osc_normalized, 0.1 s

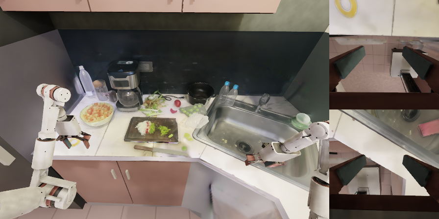R 446 -404 256, 24 3 -97, -4 -100 -4, 78. L 517 413 271, 0 2 -100, 1 -100 -2, 78. Base. Camera 112 1 843, 77 0 -64, 1 -100 0

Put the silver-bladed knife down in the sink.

[0.000, 0.000, 0.000, 0.000, 0.000, 0.000, -1.00, 0.000, 0.000, 0.000, 0.000, 0.000, 0.000, -1.00, 0.028, 0.013, 0.001]
